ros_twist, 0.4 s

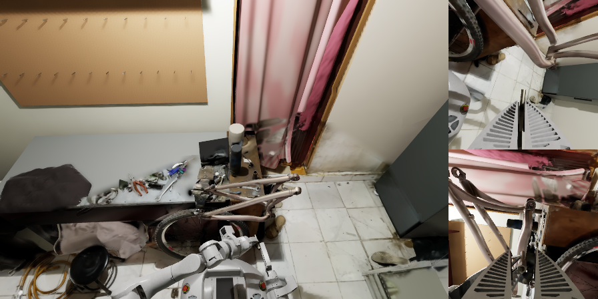R 344 -190 856, 99 15 -1, 1 -13 -99, 42. L 373 -157 865, 37 -62 -69, 24 -65 72, 8. Camera -53 17 2009, 67 -3 -74, -5 -100 0

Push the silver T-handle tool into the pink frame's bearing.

right_twist: {linear: {x: 0.000, y: 0.000, z: 0.000}, angular: {x: 0.00, y: 0.00, z: 0.00}}
right_gripper: {position: 0.042}
left_twist: {linear: {x: -0.001, y: -0.023, z: -0.003}, angular: {x: -0.02, y: 0.02, z: 0.05}}
left_gripper: {position: 0.000}
